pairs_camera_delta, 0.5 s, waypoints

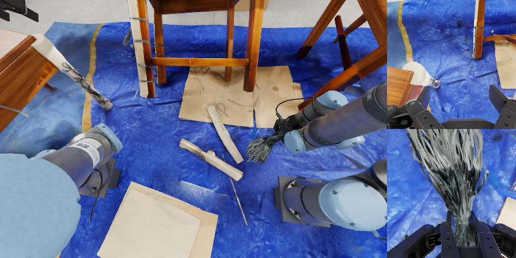R 425 46 781, -19 48 86, -40 -84 38, 28. L -471 -308 420, 13 -10 99, 99 10 -12, 88. Camera 812, -5 -38 -92

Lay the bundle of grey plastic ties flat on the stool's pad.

R: position x=-129 y=-7 z=-87 rotation rx=-0.7 ry=+3.1 rz=+2.8 grip=-28
